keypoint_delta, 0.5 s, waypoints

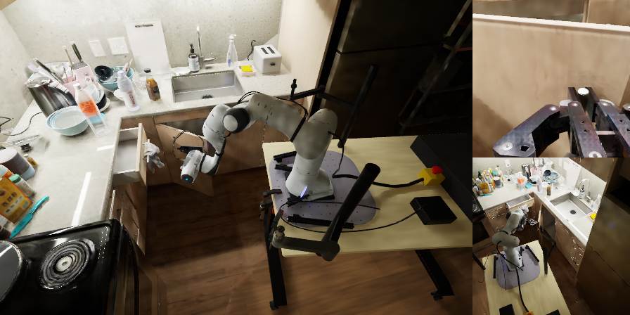R -243 1061 1117, 6 25 97, 100 0 -7, 14. Camera 881, 0 72 70, 100 0 0

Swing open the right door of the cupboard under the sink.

R523484452463495502524494503
